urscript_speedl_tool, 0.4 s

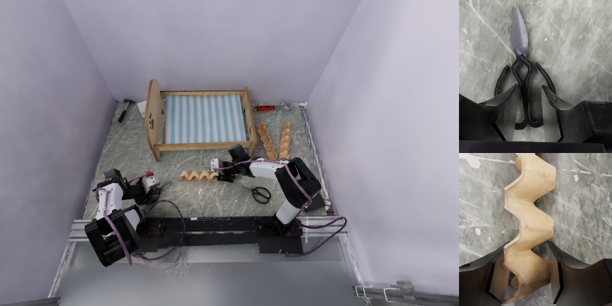R 15 951 433, -71 70 6, -9 -18 98, 42. L -295 952 330, 60 71 36, 51 0 -86, 28. Camera 974, 5 86 51, 100 -6 0

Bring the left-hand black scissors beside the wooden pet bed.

speedl(in_tool([0.000, 0.000, 0.000, 0.00, 0.00, 0.00]), a=5) # right
rq_move(138) # right
speedl(in_tool([0.001, 0.003, 0.005, -0.03, 0.01, -0.01]), a=5) # left
rq_move(173) # left
